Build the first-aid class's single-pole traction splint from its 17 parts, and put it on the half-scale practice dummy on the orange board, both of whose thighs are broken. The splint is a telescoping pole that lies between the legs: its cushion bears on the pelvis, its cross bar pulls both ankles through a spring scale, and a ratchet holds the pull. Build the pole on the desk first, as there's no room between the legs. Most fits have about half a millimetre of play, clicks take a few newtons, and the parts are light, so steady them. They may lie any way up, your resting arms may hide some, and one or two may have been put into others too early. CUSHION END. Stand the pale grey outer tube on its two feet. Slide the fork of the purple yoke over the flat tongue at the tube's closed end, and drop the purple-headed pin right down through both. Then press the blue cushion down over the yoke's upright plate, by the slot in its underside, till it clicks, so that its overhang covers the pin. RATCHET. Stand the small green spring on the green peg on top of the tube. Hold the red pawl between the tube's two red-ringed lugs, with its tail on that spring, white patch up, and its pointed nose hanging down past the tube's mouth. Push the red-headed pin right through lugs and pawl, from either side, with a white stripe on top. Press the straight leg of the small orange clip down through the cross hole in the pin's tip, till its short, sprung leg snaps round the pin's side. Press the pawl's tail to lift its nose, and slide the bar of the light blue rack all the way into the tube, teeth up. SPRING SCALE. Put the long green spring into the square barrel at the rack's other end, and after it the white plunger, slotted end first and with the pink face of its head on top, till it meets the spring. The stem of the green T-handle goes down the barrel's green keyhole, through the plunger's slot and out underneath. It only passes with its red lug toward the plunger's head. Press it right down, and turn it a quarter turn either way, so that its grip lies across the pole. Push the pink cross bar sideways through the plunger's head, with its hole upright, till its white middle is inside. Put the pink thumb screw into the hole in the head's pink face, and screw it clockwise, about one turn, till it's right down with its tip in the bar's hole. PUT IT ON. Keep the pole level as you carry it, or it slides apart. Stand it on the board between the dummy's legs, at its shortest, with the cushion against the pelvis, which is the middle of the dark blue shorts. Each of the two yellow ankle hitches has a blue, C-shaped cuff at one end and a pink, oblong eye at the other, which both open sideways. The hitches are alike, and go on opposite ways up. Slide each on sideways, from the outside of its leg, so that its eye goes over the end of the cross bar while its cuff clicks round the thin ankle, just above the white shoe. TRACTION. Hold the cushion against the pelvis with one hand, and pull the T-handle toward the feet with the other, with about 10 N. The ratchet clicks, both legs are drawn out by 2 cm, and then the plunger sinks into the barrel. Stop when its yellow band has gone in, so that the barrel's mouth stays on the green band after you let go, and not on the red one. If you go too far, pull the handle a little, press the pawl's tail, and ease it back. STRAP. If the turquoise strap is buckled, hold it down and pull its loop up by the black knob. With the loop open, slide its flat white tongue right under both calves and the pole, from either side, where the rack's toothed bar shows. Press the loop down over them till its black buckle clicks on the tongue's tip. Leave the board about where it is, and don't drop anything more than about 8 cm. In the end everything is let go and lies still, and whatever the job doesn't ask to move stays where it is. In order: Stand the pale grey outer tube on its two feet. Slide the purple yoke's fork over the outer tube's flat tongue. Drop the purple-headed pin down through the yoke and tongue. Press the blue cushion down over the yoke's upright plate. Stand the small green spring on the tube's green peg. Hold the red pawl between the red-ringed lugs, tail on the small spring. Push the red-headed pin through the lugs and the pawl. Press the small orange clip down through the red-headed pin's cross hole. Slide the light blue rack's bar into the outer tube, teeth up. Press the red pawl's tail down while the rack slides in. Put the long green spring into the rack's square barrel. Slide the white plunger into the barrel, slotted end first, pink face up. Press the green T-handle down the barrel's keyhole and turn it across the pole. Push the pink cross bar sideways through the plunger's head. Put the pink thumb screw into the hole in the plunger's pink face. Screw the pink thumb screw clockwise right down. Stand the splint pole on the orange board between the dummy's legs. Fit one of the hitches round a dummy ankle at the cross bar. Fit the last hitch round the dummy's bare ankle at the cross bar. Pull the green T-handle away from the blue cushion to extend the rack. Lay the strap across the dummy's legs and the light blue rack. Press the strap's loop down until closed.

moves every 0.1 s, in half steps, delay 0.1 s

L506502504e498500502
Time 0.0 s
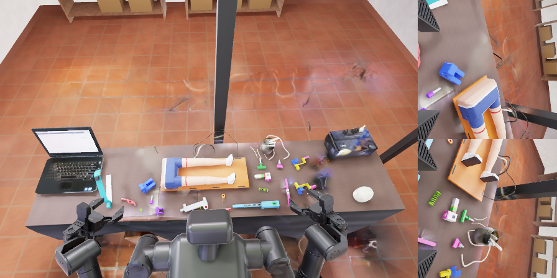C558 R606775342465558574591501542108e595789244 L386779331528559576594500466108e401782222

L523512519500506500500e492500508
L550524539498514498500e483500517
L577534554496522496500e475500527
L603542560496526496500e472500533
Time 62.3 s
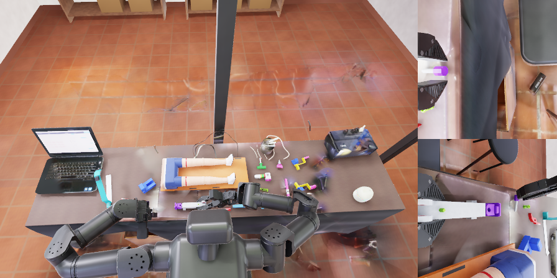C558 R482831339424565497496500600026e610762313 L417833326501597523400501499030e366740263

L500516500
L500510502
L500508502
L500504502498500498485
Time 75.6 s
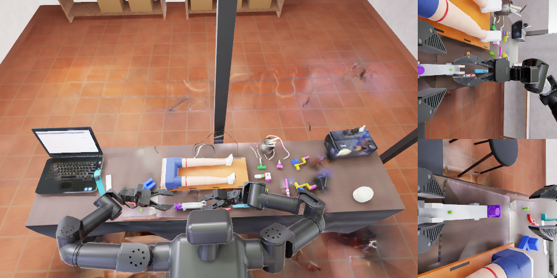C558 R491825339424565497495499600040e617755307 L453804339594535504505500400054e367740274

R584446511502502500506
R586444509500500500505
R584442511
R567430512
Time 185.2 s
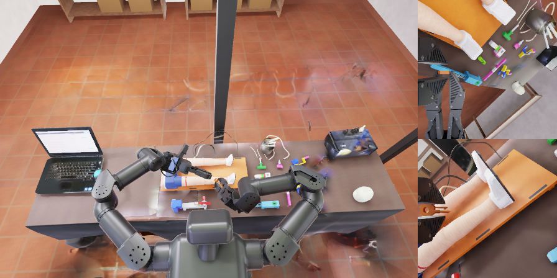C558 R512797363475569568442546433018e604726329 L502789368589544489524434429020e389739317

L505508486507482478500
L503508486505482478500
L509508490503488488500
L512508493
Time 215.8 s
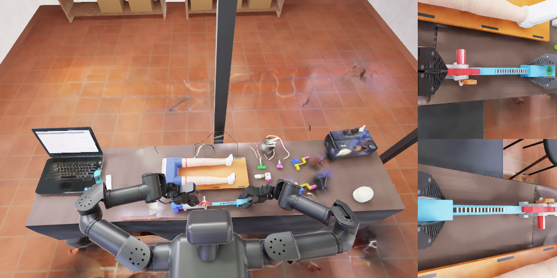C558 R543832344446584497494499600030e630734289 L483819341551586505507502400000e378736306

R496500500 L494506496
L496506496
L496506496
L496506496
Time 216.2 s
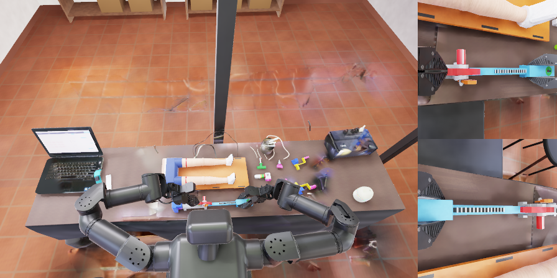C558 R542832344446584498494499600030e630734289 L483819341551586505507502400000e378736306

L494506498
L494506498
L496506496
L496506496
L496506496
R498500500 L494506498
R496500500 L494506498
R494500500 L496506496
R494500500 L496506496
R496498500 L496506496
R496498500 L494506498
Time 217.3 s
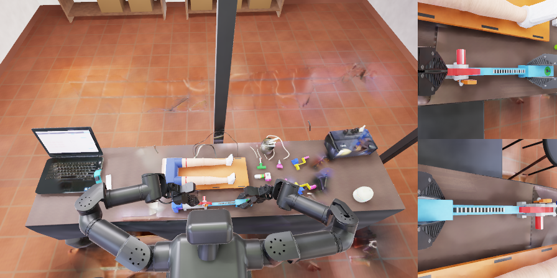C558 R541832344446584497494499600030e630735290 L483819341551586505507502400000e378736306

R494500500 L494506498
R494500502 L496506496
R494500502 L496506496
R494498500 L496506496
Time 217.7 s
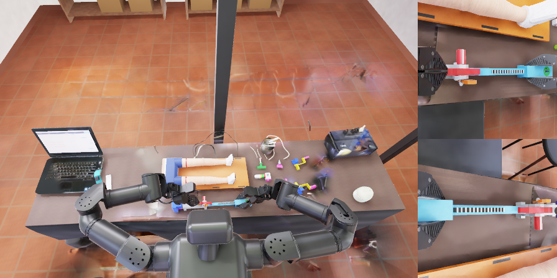C558 R540832344446584497494499600030e630735291 L483819341551586505507502400000e378736306

R494498500 L494506498
R494498500 L494506498
R494498500 L496506496
R494498500 L496506496
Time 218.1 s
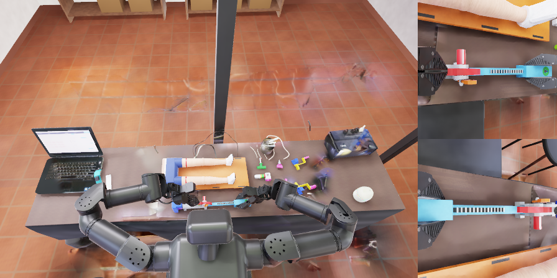C558 R539832344446584498494499600030e630735291 L483819341551586505507502400000e378736306

R492498500 L496506496
R494498500 L494506498
L494506498
L496506496
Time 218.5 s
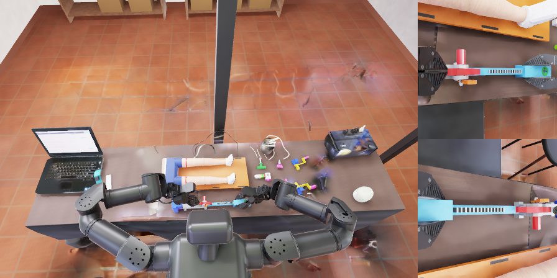C558 R538832344446584498494499600030e629735292 L483819341551586505507502400000e378736306

L496506496
L496506496
L494506498
L494506498
L496506496
L496506496
L496506496
L494506498
L494506498
R488500499 L496506496
R476500499 L496506496
R476500499 L496506498
R478502499 L494506498
R476502499 L494506496
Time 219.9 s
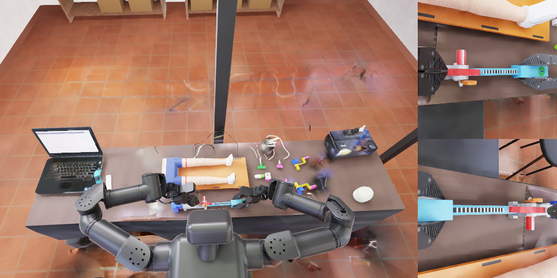C558 R534832343446584497494499600030e628735295 L483819341551586505507502400000e378736306

R478502499 L496506496
R478502499 L496506498
R476502499 L494506498
R480502501 L494506498
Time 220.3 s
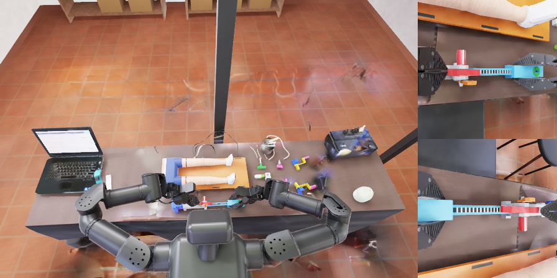C558 R528831343446584497494499600030e627735299 L483819341551586505507502400000e378736306

R478502501 L496506498
R476504499 L496506498
R478502499 L494506496
R478502499 L494506496
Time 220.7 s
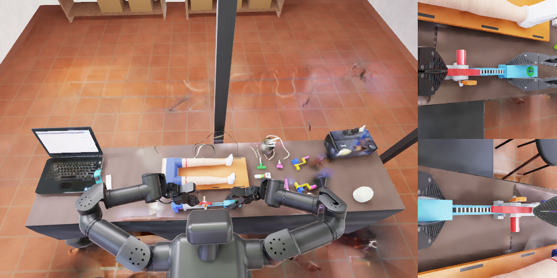C558 R523831342446584497494499600030e625736303 L483819341551586505507502400000e378736306

R476502499 L496506498
R478502499 L496506498
R482504501 L496506498
R482504499 L494506496
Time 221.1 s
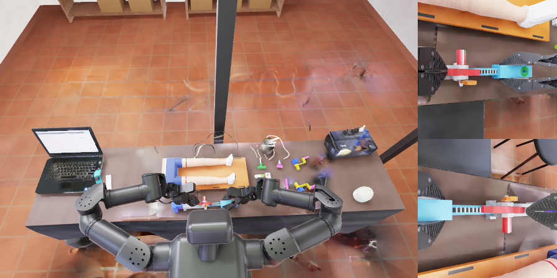C558 R519831342446584497494499600030e623736307 L483819341551586505507502400000e378736306

R484504499 L494506496
R486504499 L496506498
R488504501 L496506498
R490502501 L496506498
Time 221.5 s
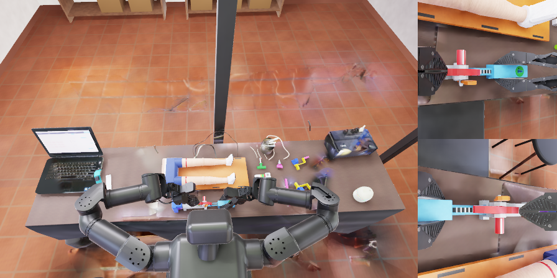C558 R515832342445584497494499600030e621737310 L483819340551586505507502400000e378736306

R490504499 L494506498
R490504501 L494506498
R492502502 L496506498
R494504502 L496506498
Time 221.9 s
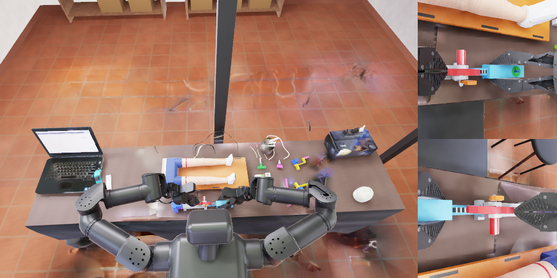C558 R513832342446584497494499600030e619737312 L483819341551586505507502400000e378736306

R496504502 L494506498
R496504502 L494506498
R498504502 L496506498
R498502502 L496506498
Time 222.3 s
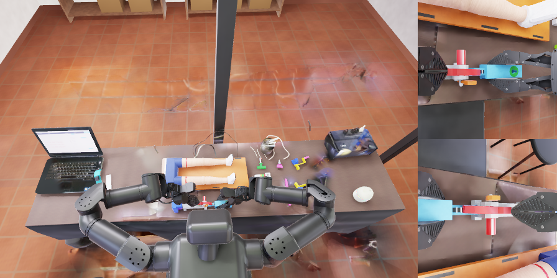C558 R511832341445584497493499600030e618738314 L483819340551586505507502400000e378736306

R498502502 L494506498
R498504502 L494506498
R496504502 L496506498
R498504502 L496506498
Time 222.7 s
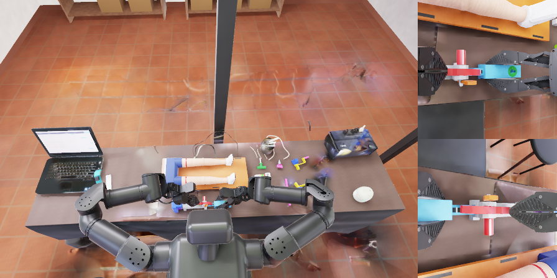C558 R510832341446584497493499600030e618738315 L483819340551586505507502400000e378736306

R498502502 L494506498
R498502502 L494506498
R498504502 L496506498
R498504502 L496506498
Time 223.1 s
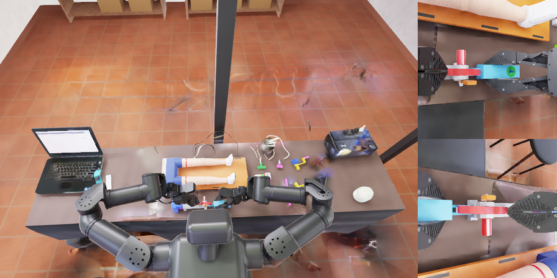C558 R509832341446584497493499600030e617738315 L483819340551586505507502400000e378736306

R498504502 L494506498
R498502502 L494506498
R498502502 L494506498
L496506498
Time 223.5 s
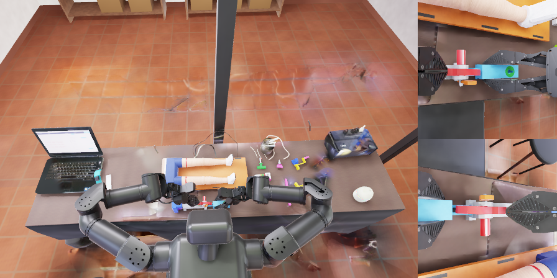C558 R508832341446584497494499600030e617738316 L483819341551586505507502400000e378736306

L496506496
L496506496
L496506498
L496506498
L496506496
L496506496
L496506498
L498474498500500502524
L500444500500500500524
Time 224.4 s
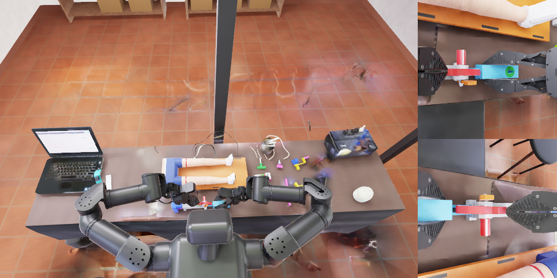C558 R508832341446584497494499600030e616738316 L483818340550586504507501400003e378735305

L500424504502500500540
R502502502 L500420504502500500539
R502502502 L500450504502502500529
R502502502 L498482504502500500516
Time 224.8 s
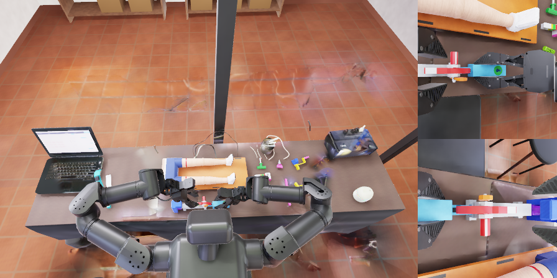C558 R508832341446584497494499600030e616738316 L484804341551586504506501400049e378730305

L496500500500500500506
hold
hold
hold
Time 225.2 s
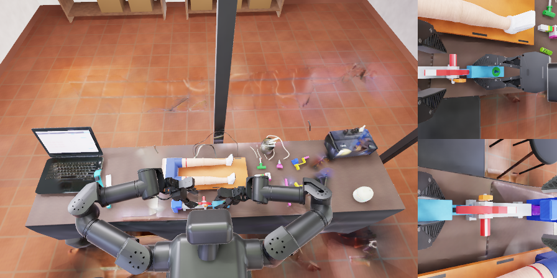C558 R508832341446584497494499600030e616738316 L483804341551586505507502400055e377730304

hold
hold
R502502502500500498514
R502502502500500498509
R502500500500500498507
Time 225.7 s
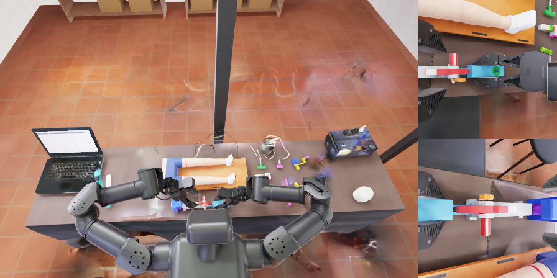C558 R508832341446584498494499600037e616738317 L483804340551586504506501400055e377730304

hold
hold
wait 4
R506486500
R512474501
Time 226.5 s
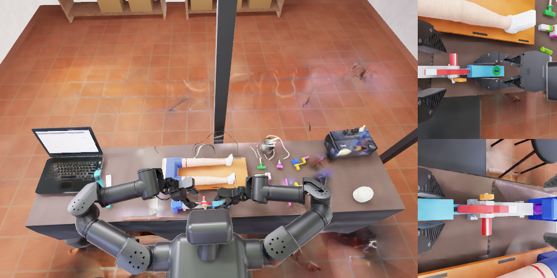C558 R508831341447585497493499600038e617737316 L483804340551586504506501400055e377730304

R522454505
R530440506
R522424509502500500517
R512416509502500500517
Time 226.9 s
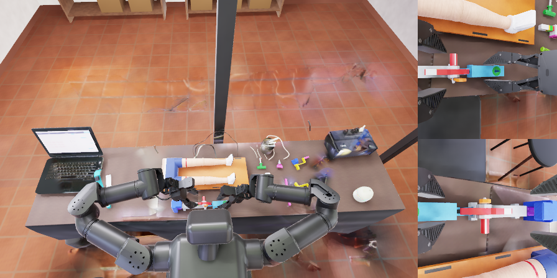C558 R513820341447585496493500600041e620733312 L483804340551586504506501400055e377730304

R504446508502500502513
R502480508504502502505
hold
hold
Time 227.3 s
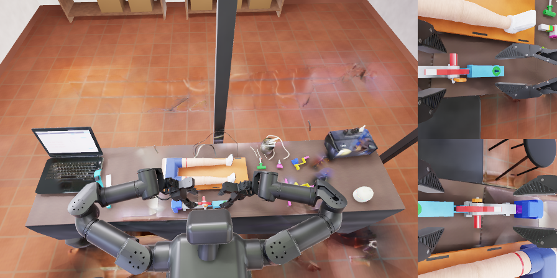C558 R513813342446584498493498600054e622730309 L483804340551586504506501400055e377730304

hold
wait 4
R535508520500502494500e509498486
R613520558503508484500e527494453
R678526586503518474500e538494424
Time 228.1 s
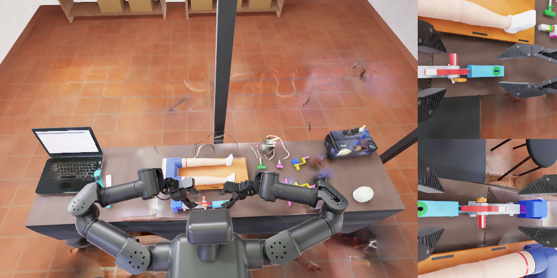C558 R523815346451587498494498600054e624730306 L483804340551586504506501400055e377730304

R659520567501518478500e530498432
R574506530501510490500e514500467
R516500507
hold
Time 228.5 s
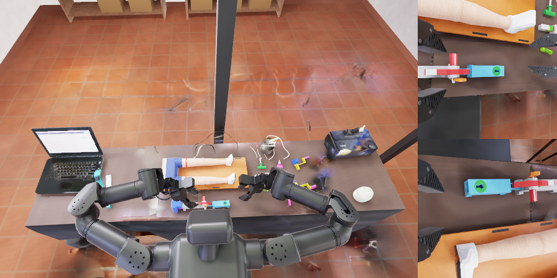C558 R543818354459591503502498600054e628730297 L483804340551586504506501400055e377730304

hold
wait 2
R520506507500500496500e500500498
R569522522499502480500e500500498
R630538537498508464500e500498500
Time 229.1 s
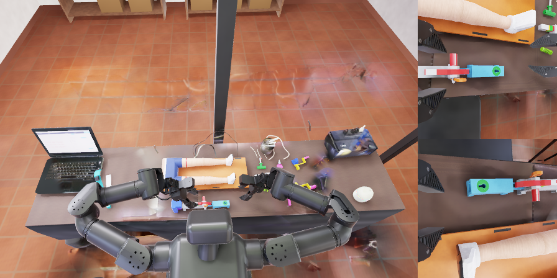C558 R549820356465594502502498600054e628730297 L483804340551586504506501400055e377730304

R666538543499514454500e500498502
R676528540497516452500e500498502
R653512530496516460500e500498502
R599504519497512476500e500498502
